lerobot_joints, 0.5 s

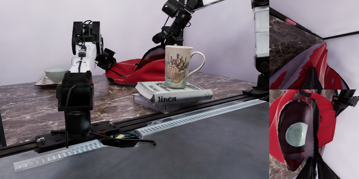R joints 42 98 82 -38 15 -70, 377 -151 174, 59 16 -79, 76 19 61, 13. L joints -27 159 138 -5 32 -57, 597 1 85, 45 -81 -37, -11 -46 88, 0. Camera -552 563 269, 83 -49 -25, -51 -86 -1
{"right_j1.pos": 42.2, "right_j2.pos": 98.0, "right_j3.pos": 81.8, "right_j4.pos": -37.8, "right_j5.pos": 15.2, "right_j6.pos": -70.4, "right_grip.pos": 14, "left_j1.pos": -27.1, "left_j2.pos": 158.9, "left_j3.pos": 138.1, "left_j4.pos": -5.0, "left_j5.pos": 31.6, "left_j6.pos": -57.1, "left_grip.pos": 0}

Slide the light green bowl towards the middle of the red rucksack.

{"right_j1.pos": 42.3, "right_j2.pos": 97.7, "right_j3.pos": 81.8, "right_j4.pos": -39.1, "right_j5.pos": 15.0, "right_j6.pos": -70.5, "right_grip.pos": 11, "left_j1.pos": -27.5, "left_j2.pos": 159.6, "left_j3.pos": 138.6, "left_j4.pos": -5.5, "left_j5.pos": 31.1, "left_j6.pos": -56.7, "left_grip.pos": 0}
